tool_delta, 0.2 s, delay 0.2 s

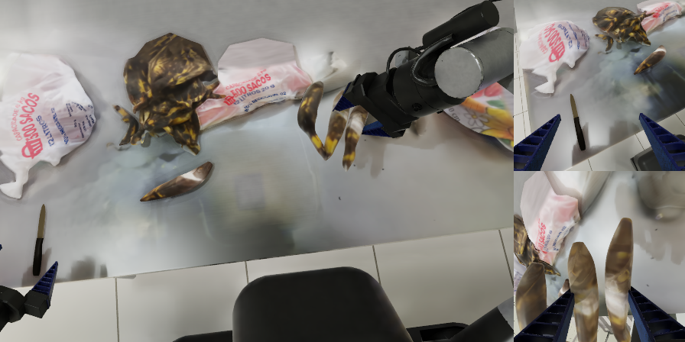R 172 789 304, -43 89 12, 77 43 -47, 63. L -397 783 49, 22 61 76, 96 0 -28, 103. Camera 934, 0 97 25, 100 0 0

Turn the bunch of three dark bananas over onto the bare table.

R485485503507495506490
